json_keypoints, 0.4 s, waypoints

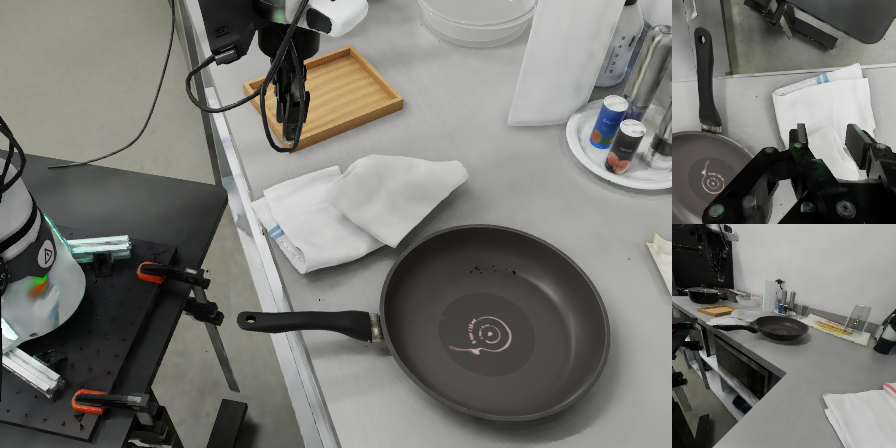R 227 -309 247, -12 4 -99, 89 44 -9, 40. Camera -423 -513 870, 62 13 -77, 21 -98 0
{"arm": {"points": [240.8, -313.7, 366.4, 200.0, -321.8, 250.0, 253.6, -295.5, 244.8]}}

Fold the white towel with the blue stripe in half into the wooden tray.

{"arm": {"points": [321.6, -280.8, 225.2, 298.5, -299.8, 105.2, 343.7, -259.9, 105.3]}}
